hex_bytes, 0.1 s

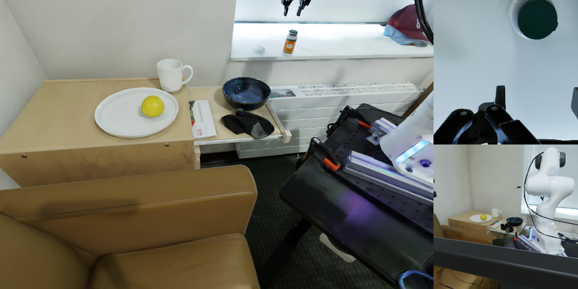R 358 269 1093, -2 100 2, -98 -1 -19, 62. Camera 498, 4 72 69, 100 -5 0

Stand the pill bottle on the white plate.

7FE80F8038038088044BF
